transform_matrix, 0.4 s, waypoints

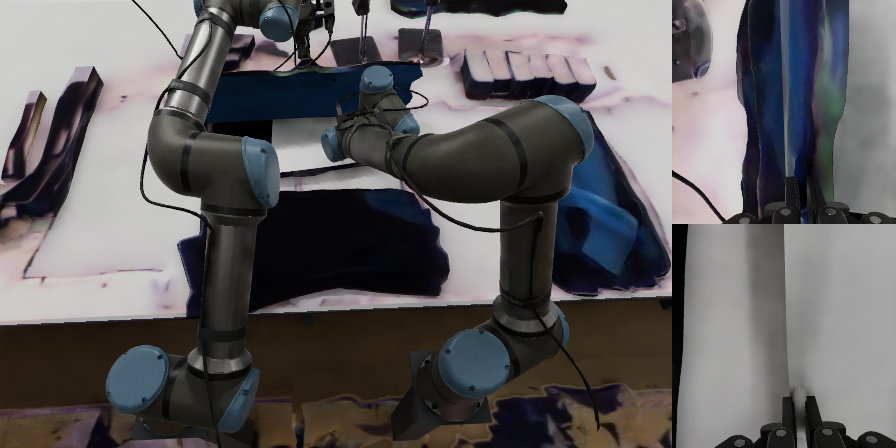R 645 -172 59, 13 3 -99, 98 15 13, 9. L 836 -7 267, 25 -9 -96, -97 -1 -25, 9. Camera -185 -46 996, 54 -2 -84, -4 -100 0
right matrix: -0.149 0.981 0.127 0.645 0.989 0.147 0.027 -0.172 0.008 0.129 -0.992 0.059; gripper: 0.009
left matrix: -0.009 -0.969 0.249 0.836 -0.996 -0.014 -0.092 -0.007 0.093 -0.248 -0.964 0.267; gripper: 0.009

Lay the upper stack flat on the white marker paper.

right matrix: -0.168 0.977 0.131 0.660 0.986 0.167 0.024 -0.186 0.002 0.134 -0.991 0.056; gripper: 0.000
left matrix: -0.009 -0.969 0.249 0.836 -0.996 -0.014 -0.093 -0.008 0.093 -0.249 -0.964 0.267; gripper: 0.000
